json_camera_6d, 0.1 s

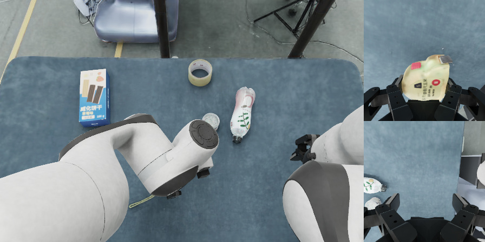R 257 127 564, 0 42 91, -3 91 -42, 85. L -58 182 784, -32 48 82, 28 87 -40, 61. Camera 867, -1 -40 -92
{"right": {"position": [0.257, 0.127, 0.564], "rotation": [1.000, 0.024, -0.013, -0.027, 0.908, -0.417], "gripper": 0.085}, "left": {"position": [-0.058, 0.182, 0.784], "rotation": [0.907, -0.101, 0.410, 0.279, 0.873, -0.401], "gripper": 0.061}}

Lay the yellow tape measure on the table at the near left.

{"right": {"position": [0.257, 0.127, 0.564], "rotation": [1.000, 0.024, -0.013, -0.027, 0.908, -0.417], "gripper": 0.085}, "left": {"position": [-0.137, 0.167, 0.731], "rotation": [0.791, -0.340, 0.508, 0.547, 0.765, -0.339], "gripper": 0.021}}
